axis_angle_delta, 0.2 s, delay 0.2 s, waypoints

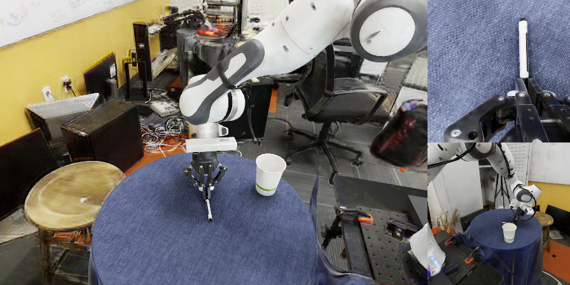R 590 -104 15, -16 44 -88, 94 34 0, 11. Camera 475 479 631, 14 -80 -58, -98 -20 4

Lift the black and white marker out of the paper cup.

position: -1.5 -0.9 4.6; rotation: -0.76 -0.26 -0.60 5.7; gripper: 0.0
